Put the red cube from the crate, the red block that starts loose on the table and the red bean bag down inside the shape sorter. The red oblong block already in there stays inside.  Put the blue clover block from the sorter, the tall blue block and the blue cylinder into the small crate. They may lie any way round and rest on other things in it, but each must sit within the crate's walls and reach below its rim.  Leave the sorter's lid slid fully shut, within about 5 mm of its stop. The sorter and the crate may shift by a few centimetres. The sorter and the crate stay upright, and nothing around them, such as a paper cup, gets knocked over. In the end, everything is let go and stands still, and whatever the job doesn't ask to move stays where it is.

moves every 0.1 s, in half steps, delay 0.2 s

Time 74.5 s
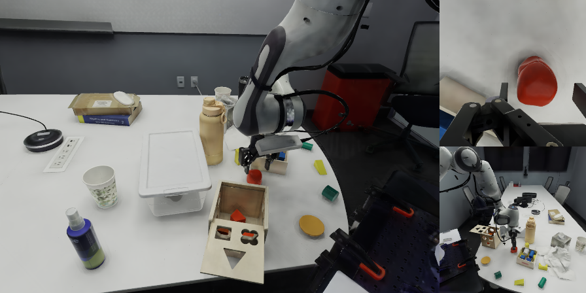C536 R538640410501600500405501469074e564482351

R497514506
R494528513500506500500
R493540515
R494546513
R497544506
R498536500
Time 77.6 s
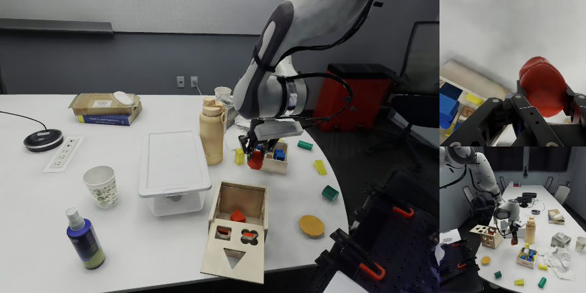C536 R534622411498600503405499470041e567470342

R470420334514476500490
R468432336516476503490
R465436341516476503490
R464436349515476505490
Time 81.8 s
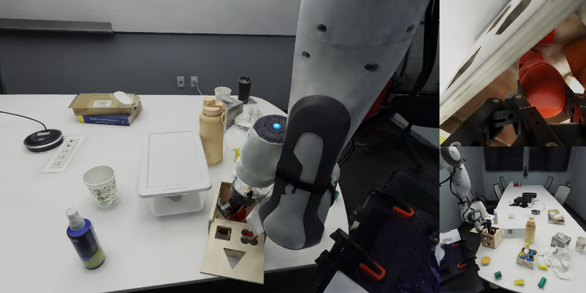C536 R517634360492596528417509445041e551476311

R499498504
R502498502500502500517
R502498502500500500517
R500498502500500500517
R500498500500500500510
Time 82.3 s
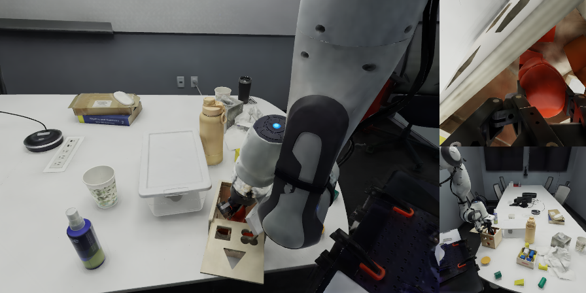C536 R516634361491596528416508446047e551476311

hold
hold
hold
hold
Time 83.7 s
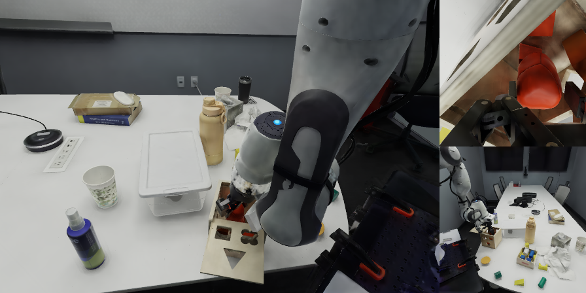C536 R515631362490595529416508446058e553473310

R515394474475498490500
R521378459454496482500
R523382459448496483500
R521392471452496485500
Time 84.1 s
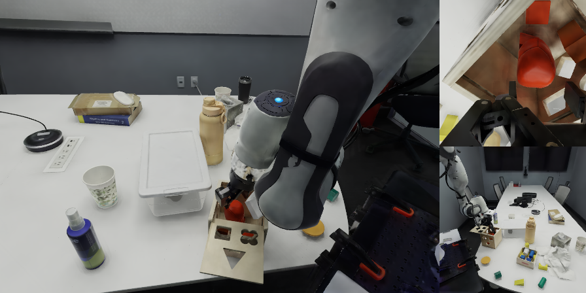C536 R515621360494597523417508445058e561464310

R520426481467496490500
R518464481479496492500
R515492482489496494500
R513508482493496495500
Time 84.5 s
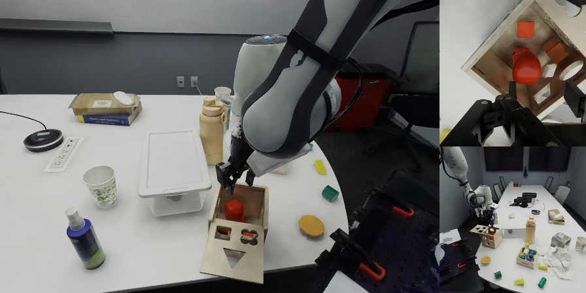C536 R517607358498600503418500443058e574453315

R512510488495498495500
R514508492497500495500
R513506496
R513506496
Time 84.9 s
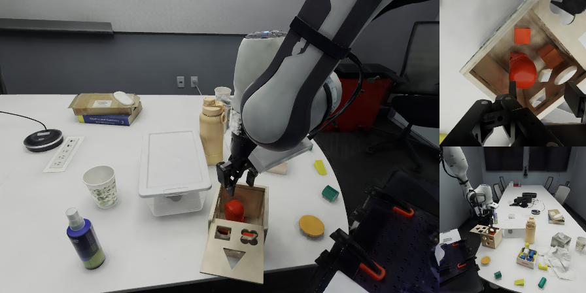C536 R517607356498600501419499442058e575452316

R513506496
R513506496
R511506498
R508504501
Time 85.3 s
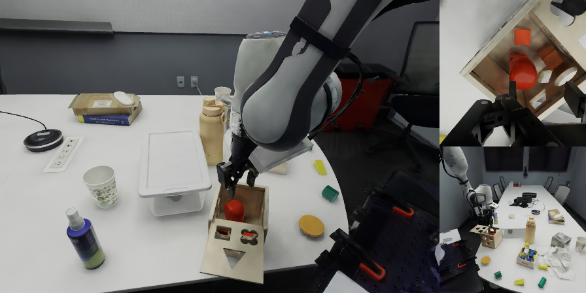C536 R517608355499600500419499442058e575452316

R504502501
hold
hold
hold
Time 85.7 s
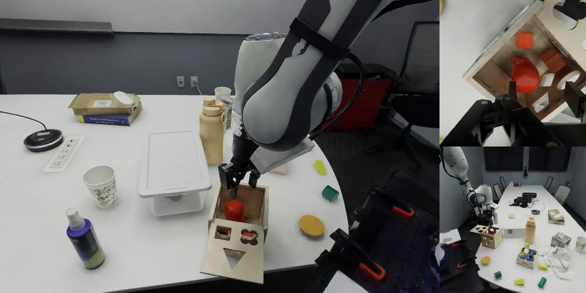C536 R518608355500600499418500442058e575452316

R496500479500500498460
R491502458500500498460
R483502414500500500460
R477504380502500500460
R474502351502500500466
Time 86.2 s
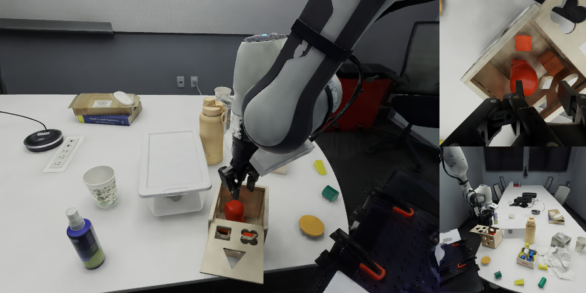C536 R518609351501600499419500442035e575452314

R471500341504502503476
R472498339503502505485
R473498343503502505494
R475498353503502505500
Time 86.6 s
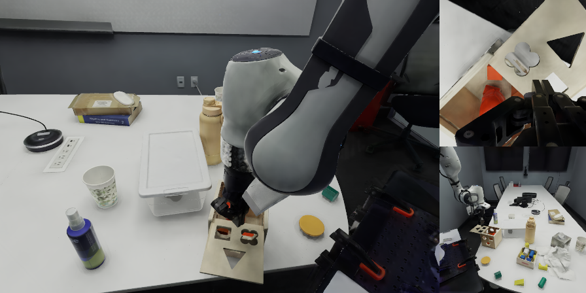C536 R513610328503600499419501442001e574452306

R473498363503502505500
R478520395503502505500
R477542421503502507500
R480566462503502505500
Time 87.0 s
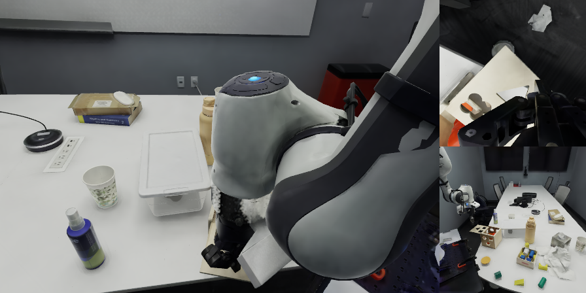C536 R511610305503600498419501441001e573453298

R484584489503504505500
R483578505503506505500
R482564509501504504500
R483538525
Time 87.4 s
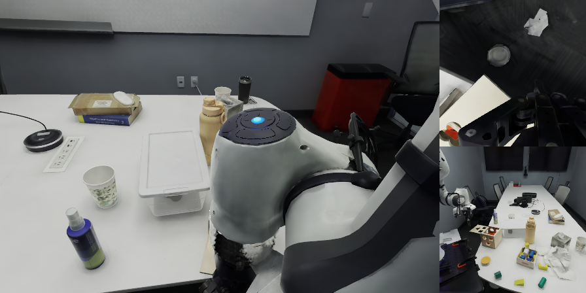C536 R511619299502600500419502442001e569457294

R485516540
R490502557
R494496568
R500496579
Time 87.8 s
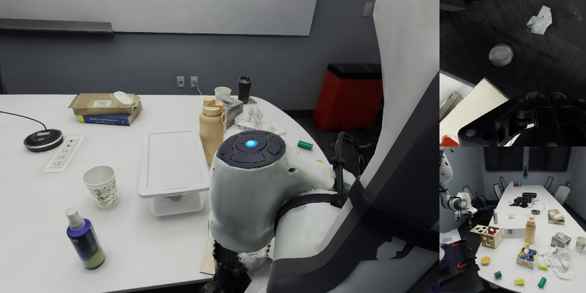C536 R511624304503600500418502443001e564461296

R505496586
R510496593
R513494596
R512494592
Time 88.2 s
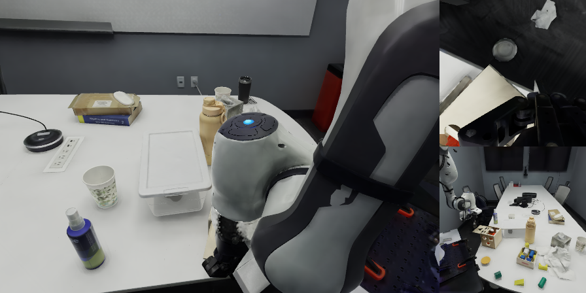C536 R512624316503600500418502443001e563461303

R513494586
R509494567
R505494550
R502492533
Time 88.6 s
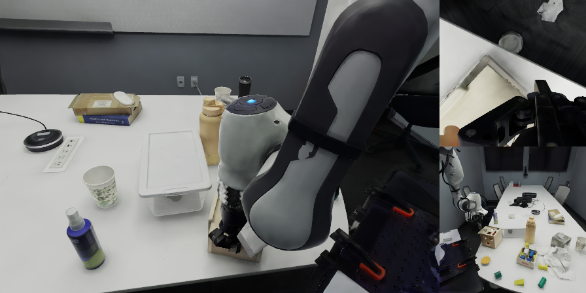C536 R514624330503600499418502443001e563461310

R498492524501498504500
R497492518501498504500
R495492515503498505500
R496492513503496505500
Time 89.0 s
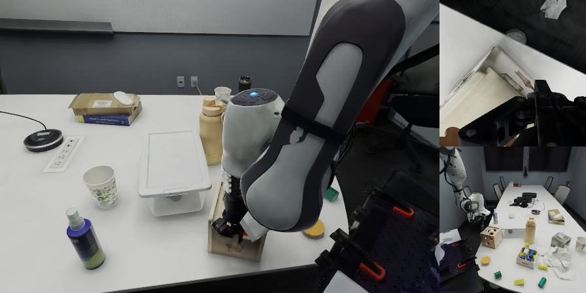C536 R515624334503600499417502444001e563461313

R494492511503496505500e506496511
R494492511503496505500e506496511
R494492509
R495492507
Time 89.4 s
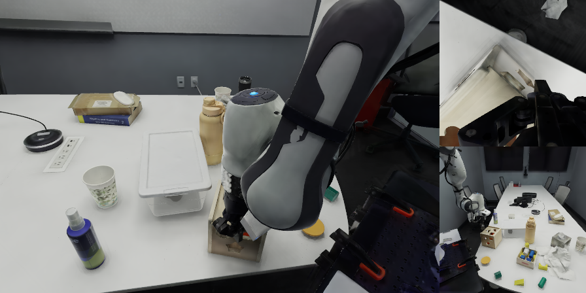C536 R515625334503600499419502442001e563461313

R497492504
R500494502
R502494502
R502494502
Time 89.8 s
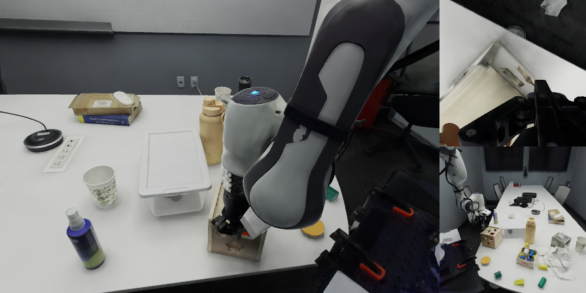C536 R515624335501600500419501442001e564461314

R502494500
R502496500
hold
hold
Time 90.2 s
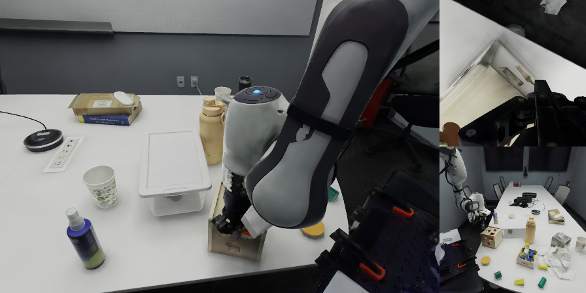C536 R515624335500600501418501442001e564461314

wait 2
R500486490
R502470480
R501434482498500500540
R505404485498500498540
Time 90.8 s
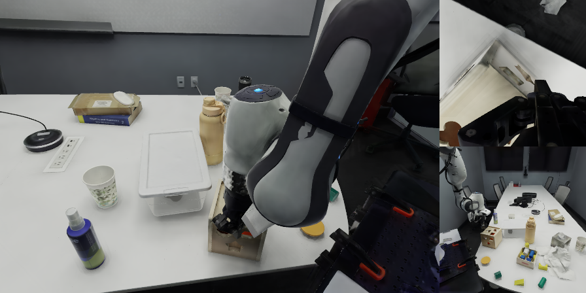C536 R515623335500600501418500442001e565460314

R504374501498500498540
R501356514498500498540
R506376513498500498540
R509402508496500497540
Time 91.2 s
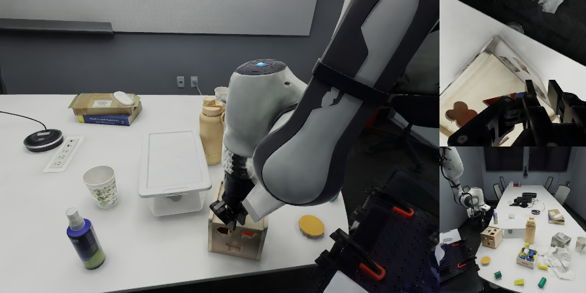C536 R513608337500600501418500442031e575452312

R510432500496500497540
R509450497498500498540
R505464497499500496531
R503470494499500496522
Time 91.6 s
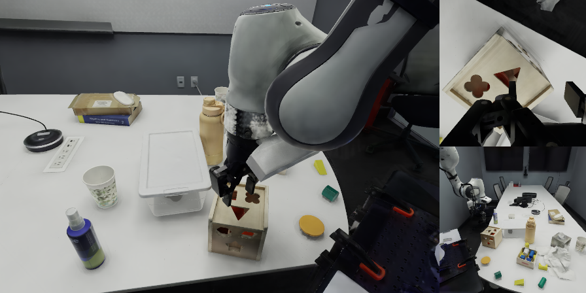C536 R514595340499600500418499442067e587445312

R501476494499500496513
R499482494
R499488492
R497492491
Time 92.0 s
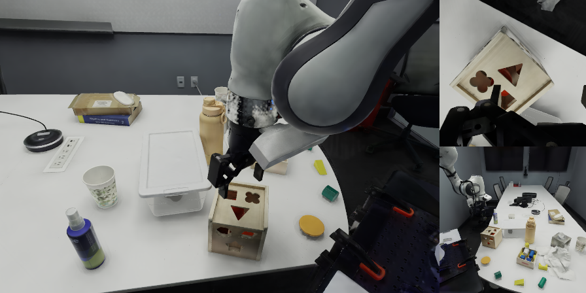C536 R514592341499600500418500443089e591443312

R498496489
R498496489
R498496489
R497496493
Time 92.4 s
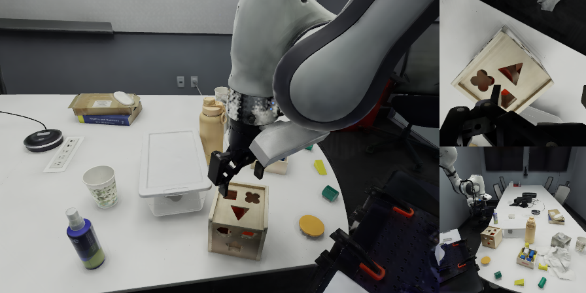C536 R515591340500600500418500443089e592443312

R494496497
R494498501
R495498503
R496500501
